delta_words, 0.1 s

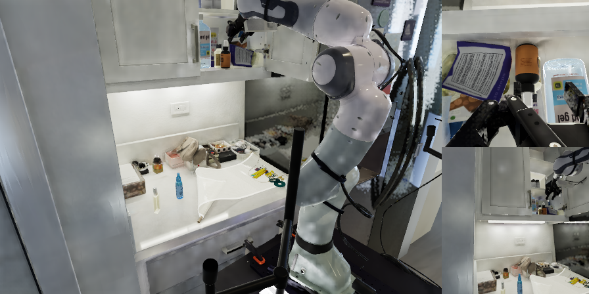R 64 15 1226, -32 68 66, -90 1 -44, 54. Camera 678, 0 39 92, 100 0 0

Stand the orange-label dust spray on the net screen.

R left 1 up 13 away 2 tipaway 1 cw 1 tipleft 1 close 1
